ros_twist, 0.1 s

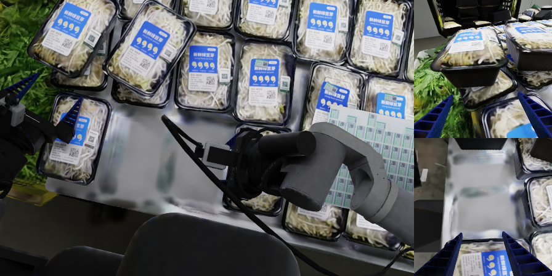R 271 -14 123, -1 54 -84, 100 3 1, 66. L 353 346 106, 92 -28 -26, -29 -96 0, 103. Camera 143 -12 1122, 17 4 -98, 21 -98 0

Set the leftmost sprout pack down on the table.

right_twist: {linear: {x: 0.000, y: 0.000, z: 0.000}, angular: {x: 0.00, y: 0.00, z: 0.00}}
right_gripper: {position: 0.066}
left_twist: {linear: {x: 0.001, y: 0.020, z: -0.002}, angular: {x: 0.01, y: 0.01, z: 0.07}}
left_gripper: {position: 0.103}
